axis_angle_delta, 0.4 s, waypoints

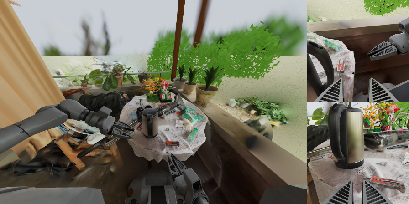R 158 -72 97, 92 28 -28, 29 -96 0, 15. L 233 159 215, -3 -86 -50, -100 4 0, 44. Base. Camera -115 26 625, 87 0 -50, 0 -100 0

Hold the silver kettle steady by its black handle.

right position: 0.0 0.0 0.0; gripper: 1.4
left position: 0.0 0.0 0.0; gripper: 4.4
base: 1.9 -0.4 1.0
